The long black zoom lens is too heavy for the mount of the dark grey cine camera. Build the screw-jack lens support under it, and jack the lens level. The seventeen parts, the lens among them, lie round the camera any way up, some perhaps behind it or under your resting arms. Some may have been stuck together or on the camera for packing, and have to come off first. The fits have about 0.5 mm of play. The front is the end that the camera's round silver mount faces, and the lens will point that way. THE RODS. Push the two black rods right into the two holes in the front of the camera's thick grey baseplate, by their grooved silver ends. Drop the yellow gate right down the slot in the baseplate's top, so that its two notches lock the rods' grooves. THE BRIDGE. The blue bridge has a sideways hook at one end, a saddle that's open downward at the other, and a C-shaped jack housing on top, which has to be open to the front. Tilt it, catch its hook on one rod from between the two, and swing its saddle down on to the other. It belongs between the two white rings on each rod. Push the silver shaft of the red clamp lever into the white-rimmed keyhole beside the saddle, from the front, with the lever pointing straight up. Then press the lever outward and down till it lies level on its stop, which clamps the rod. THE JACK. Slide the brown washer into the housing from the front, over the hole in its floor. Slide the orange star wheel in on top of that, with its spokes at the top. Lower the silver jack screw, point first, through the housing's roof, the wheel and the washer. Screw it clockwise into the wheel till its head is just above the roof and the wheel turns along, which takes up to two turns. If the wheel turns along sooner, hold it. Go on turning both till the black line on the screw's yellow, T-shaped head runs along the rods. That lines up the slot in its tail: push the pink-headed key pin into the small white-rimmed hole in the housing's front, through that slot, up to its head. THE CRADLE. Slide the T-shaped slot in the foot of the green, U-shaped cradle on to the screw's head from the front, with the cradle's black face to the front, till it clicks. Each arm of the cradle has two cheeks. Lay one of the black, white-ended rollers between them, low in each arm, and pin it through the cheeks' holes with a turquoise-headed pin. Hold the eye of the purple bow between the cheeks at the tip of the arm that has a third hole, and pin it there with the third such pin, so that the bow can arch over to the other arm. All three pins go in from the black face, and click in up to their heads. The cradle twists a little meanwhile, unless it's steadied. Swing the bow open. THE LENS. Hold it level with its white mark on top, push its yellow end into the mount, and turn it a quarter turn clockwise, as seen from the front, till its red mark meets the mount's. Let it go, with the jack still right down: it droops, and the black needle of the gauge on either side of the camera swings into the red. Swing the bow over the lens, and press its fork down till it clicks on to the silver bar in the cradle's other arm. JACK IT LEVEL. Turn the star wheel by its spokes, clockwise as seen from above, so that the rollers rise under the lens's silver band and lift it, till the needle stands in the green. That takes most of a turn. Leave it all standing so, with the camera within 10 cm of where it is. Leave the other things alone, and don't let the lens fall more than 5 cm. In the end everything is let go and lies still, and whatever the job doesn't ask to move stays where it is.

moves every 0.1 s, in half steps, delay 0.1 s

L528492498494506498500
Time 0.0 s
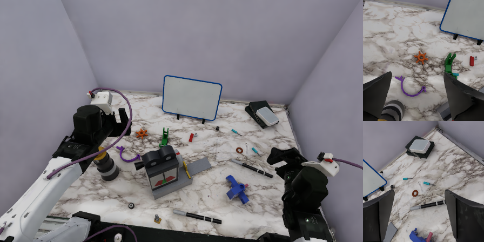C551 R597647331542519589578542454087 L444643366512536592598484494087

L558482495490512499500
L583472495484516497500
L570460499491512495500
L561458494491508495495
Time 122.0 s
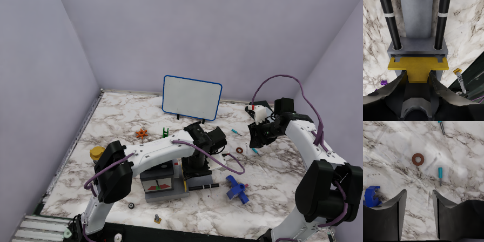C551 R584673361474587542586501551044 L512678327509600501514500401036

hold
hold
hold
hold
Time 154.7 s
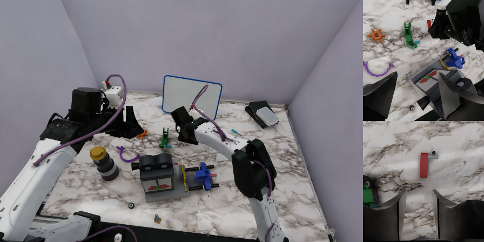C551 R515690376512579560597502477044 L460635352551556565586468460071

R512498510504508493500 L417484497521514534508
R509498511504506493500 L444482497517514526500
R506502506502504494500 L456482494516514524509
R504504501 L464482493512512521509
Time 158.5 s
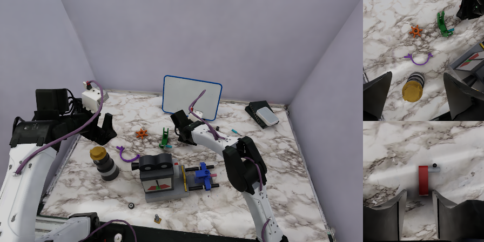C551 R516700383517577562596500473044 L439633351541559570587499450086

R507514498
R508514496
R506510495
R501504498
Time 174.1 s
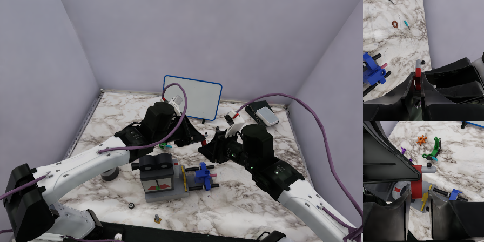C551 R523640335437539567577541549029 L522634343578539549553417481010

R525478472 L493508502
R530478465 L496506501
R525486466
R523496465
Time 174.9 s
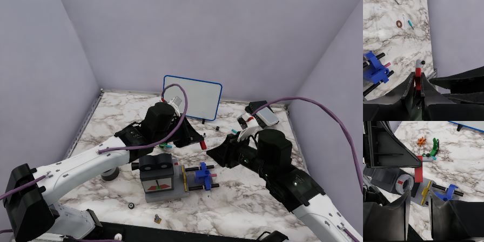C551 R529634329438536570578540549029 L521636343577541550555418483010

R514498475
R514496475
R509496478
R505498483
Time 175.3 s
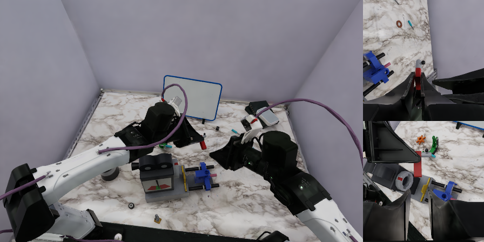C551 R532633327438536569578540548029 L521636343577541550555418483010

R502500488
R501500490
R500500492
R500498492
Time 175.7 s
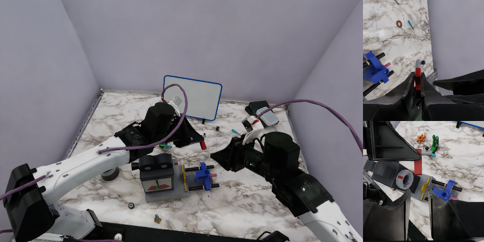C551 R532634326438537569578540549029 L521636343577541550555418483010

R500498494
R500496494
R499496496
hold
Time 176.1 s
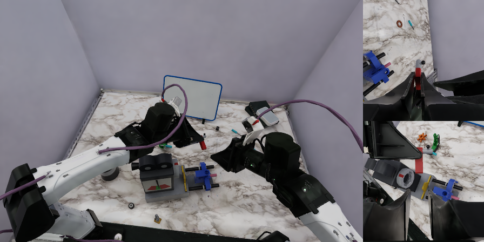C551 R532634325437537568577541549029 L521636343577541550555418483010

hold
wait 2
L504500501488510498492
L506504500475520499492
L509506499465530497492
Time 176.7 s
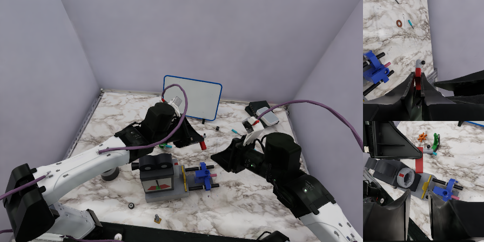C551 R532634325437537568577541549029 L521636343578541547554417483010

L512510502456534499492
L514516494450538499492
L514520483448542500492
L511518478446544500492
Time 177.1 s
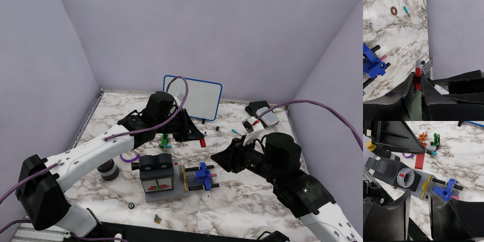C551 R532634325437537568577541549029 L523636345584546528551414489010

L509516478444544499492
L507514477444544499492
L505514478444544499492
L501512475444544499492
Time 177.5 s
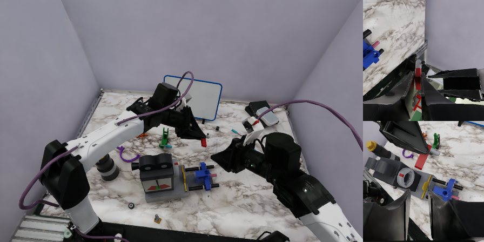C551 R532634325437537568577541549029 L525638346587549503549413499010

L500512475444544499492
L496508474454534500492
L491504474466524502492
L487500475475514500492
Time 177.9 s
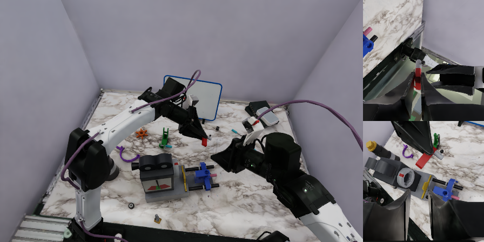C551 R532634325437537568577541549029 L526640345586548481550413506010

L489494482482508498492
L493494489485506500492
L494496492485504500492
L495498494487502500492
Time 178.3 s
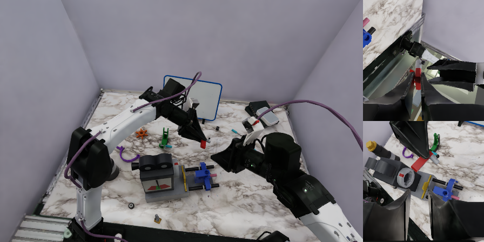C551 R532634325437537568577541549029 L525639343585547477549413508010

L499502497491502501492
L500506500493500502492
L501506503
hold
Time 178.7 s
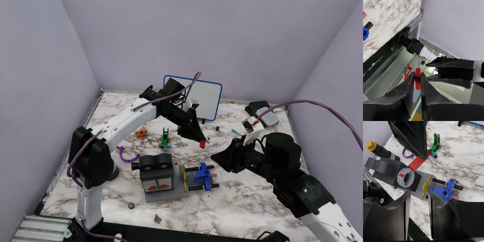C551 R532634325437537568577541549029 L525639342585546474550414511010

hold
hold
R497500501506494487500
R494500500512486474500
R494502500516480461500
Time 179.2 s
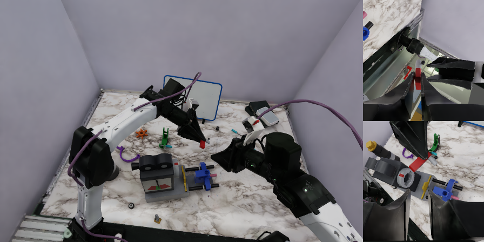C551 R532633325437537568577538551029 L525639343585546474550414511010

R492508498519476453500
R495516494520474450500
R499520496519474447500
R501522496519474447500
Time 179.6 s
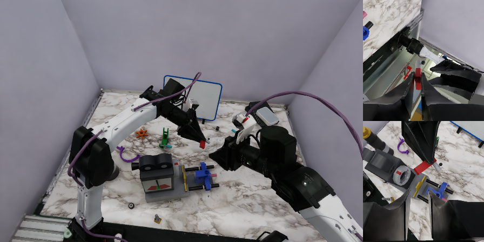C551 R529631325436543564575517564029 L525639343585546474550414512010

R501520496519476445500
R502520494521476446500
R502520494521476446500
R503518497521476446500
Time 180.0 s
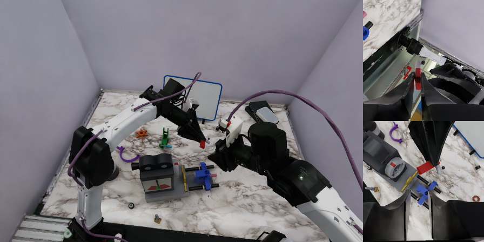C551 R528632325439550561567493574029 L525639343585546474550414512010

R504518499519476445500
R504516499519476445500
R507518498519476445500
R508518496521476446500
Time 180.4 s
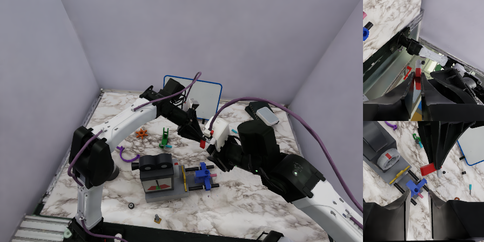C551 R527632325443557559554471579029 L525639343585546474549414511010

R508516496522476444500
R507514498522476444500
R506512500522476444500
R508512500522478444500
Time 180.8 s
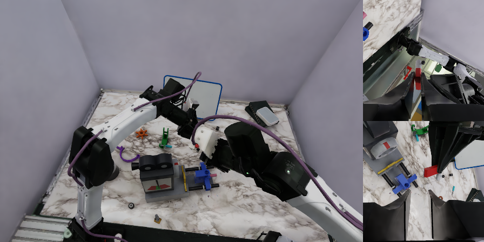C551 R525633325449563559534452581029 L525639343585546474549414511010

R508514500522478444500
R510512501522478444500
R510512501521476446500
R510510501521476446500
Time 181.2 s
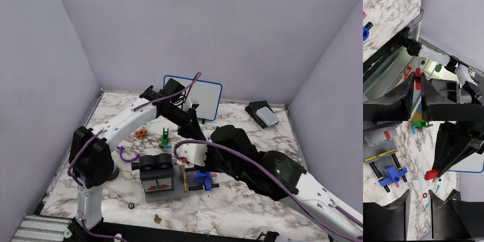C551 R524633325457568560512438578029 L525639343585546474549414511010

R508508500522476444500
R506506500522476444500
R508506500522478444500
R510506501522478444500
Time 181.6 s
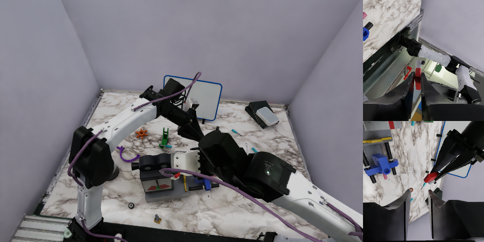C551 R523634325464570562487431571029 L525639343585546474550414511010

R512506502524478445500
R510506501524476443500
R510506501524476443500
R510508503522476442500
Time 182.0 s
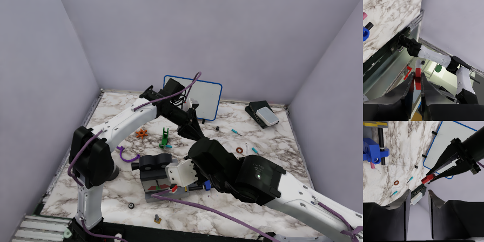C551 R522633325471570566464428560029 L525639343585546475550414511010

R510512503523478440500
R510514501523478440500
R510514501524478438500
R511518499522478438500
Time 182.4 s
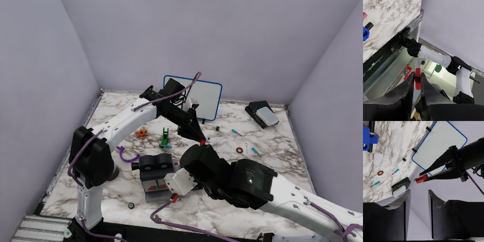C551 R521631325477567571443432546029 L525639343585546475550414511010

R513522500522478436500
R511524499523478434500
R511524499523476434500
R510520501518484449500
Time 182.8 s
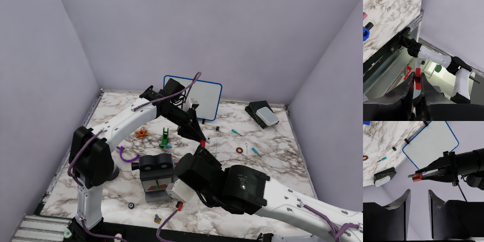C551 R520631325484564575423444531029 L525639343585546475550414511010

R510518503511490464500
R510514503507496477500
R508516500505500483500
R508518500504502487500
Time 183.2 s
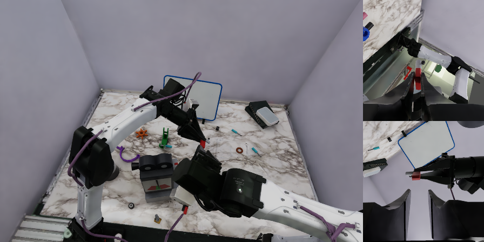C551 R520631325487563577416451525029 L525639343585546475550414511010

R508518500504502487500
R508518500502502488500
R506512500500500492500
R504506499
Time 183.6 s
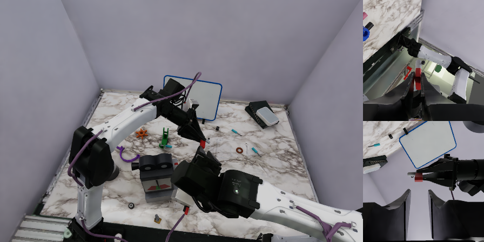C551 R521633326490562578414455525029 L525639343585546475550414511010

hold
hold
hold
hold
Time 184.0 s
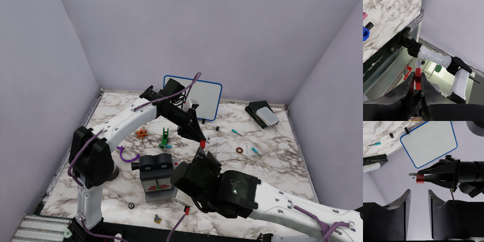C551 R521634325491562578414456525029 L525639343585546475550414511010

R500506513499502502500
R500514525
R502516528499504504500
R499520531
R494520527
R488522526
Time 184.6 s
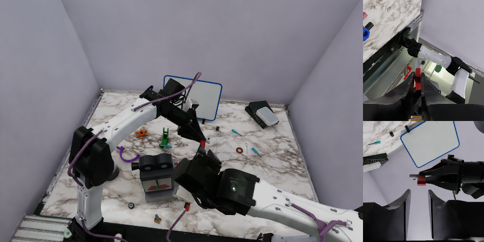C551 R522635329493561579414456526029 L525639343585546475550414511010

R487522521495498503500
R488520519494498505500
R488520517494498505500
R490522520494498505500
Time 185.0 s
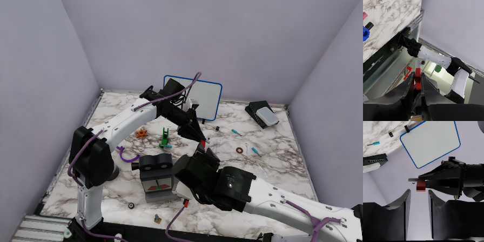C551 R522637331493561579414456526029 L525639343585546475550414511010

R490522520495498503500
R489520515495498503500
R489514509494496505500
R490512505494496505500
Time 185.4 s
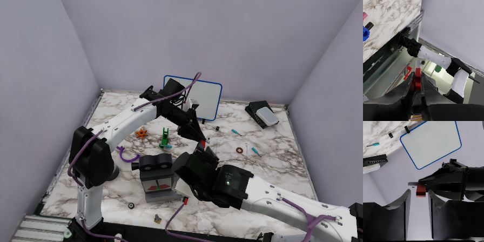C551 R521638333493561579414456527029 L525639343585546475550414511010

R492510504494498505500
R494510505495498503500
R494510505495498503500
R494508505
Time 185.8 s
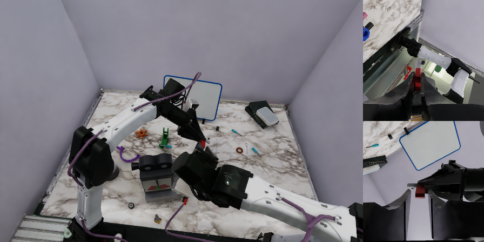C551 R521639333492562578414456526029 L525639343585546475550414511010

R495506503
R496504501
hold
hold
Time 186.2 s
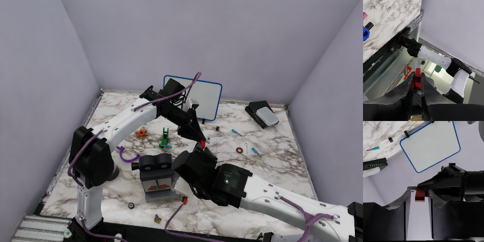C551 R520640334491563577414456526029 L525639343585546475550414511010

hold
hold
R500498500502500501477
R500498500500500500477
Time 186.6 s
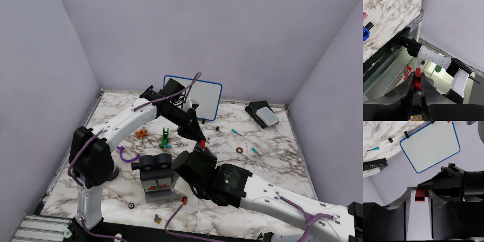C551 R520640334491563577414456526023 L525639343585546475550414511010

R502498501500500500484
R502498501500502500492
R502498501500500500492
R502498501500500500492
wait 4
L499500497500500500516
L499500497500500500516
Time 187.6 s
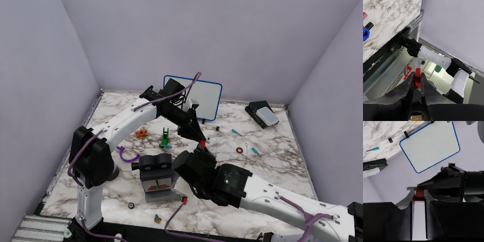C551 R520640334491563577414455526015 L525639343585546475550414512010

L499500497500500500515
L500498500
hold
hold
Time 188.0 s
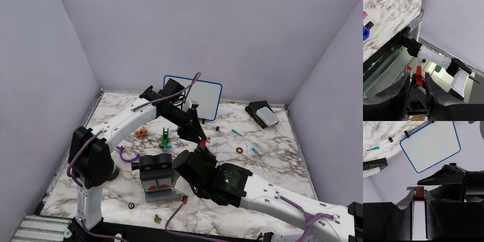C551 R521640334491563577414456527015 L525639343585546475550414512024

hold
L481490507
L465480512
L465480512
L461470511
L466468502504506495500
L469468499502508494500
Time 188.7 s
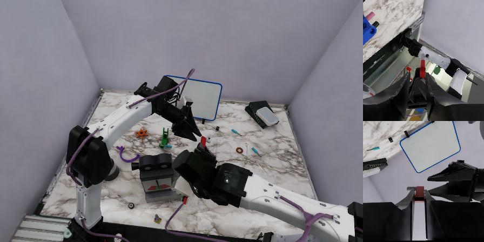C551 R521640334491563577414456527015 L519638346585548477551415513024

L471470497502508494500
L475472499499506496500
L480478496499506496500
L482482497499506496500
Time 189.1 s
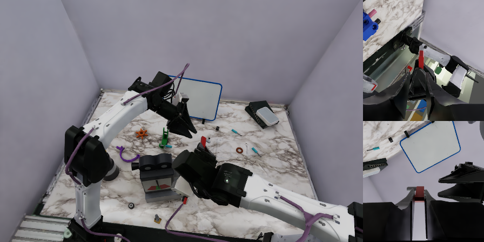C551 R521640334491563577414456527015 L515635347585548477551415512024

L482484498499506496500
L483482501499506496500
L487484500499506496500
L494490498497506495500
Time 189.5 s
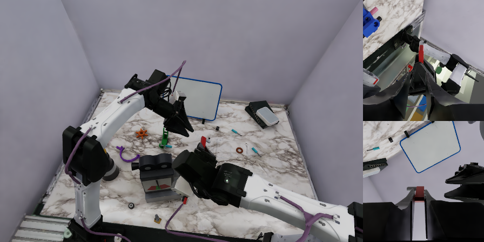C551 R521640334491563577414456527015 L512633347585548477551415511024

L499498497495506496500
L501500498495504496500
L502500501495504496500
L504500501497504497500
